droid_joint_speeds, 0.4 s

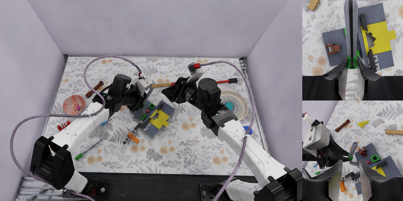R joints 26 82 64 0 -17 30, 371 -46 274, 69 66 -29, 45 -70 -55, 30. L joints -27 96 74 -25 20 14, 367 70 154, 42 -58 -70, -76 -64 7, 16. Camera -5 10 909, 46 2 -89, 2 -100 0

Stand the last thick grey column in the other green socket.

[0.00, 0.00, 0.00, 0.00, 0.00, 0.00, 0.69, -0.08, -0.01, 0.03, 0.09, 0.04, -0.07, 1.00]
